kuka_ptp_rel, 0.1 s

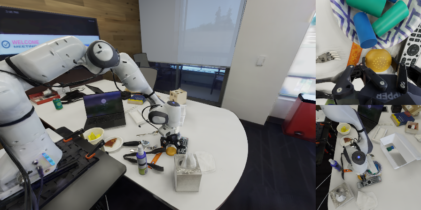R joints -12 67 -25 -93 45 149 95, 491 -380 10, -2 -1 -100, 35 -94 0, 71. Camera -55 -627 654, 75 47 -46, 52 -85 -2

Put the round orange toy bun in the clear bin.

PTP_REL {A1 0.22, A2 -0.90, A3 -0.38, A4 -0.53, A5 -0.33, A6 -0.44, A7 0.12}
GRIP(31.4)
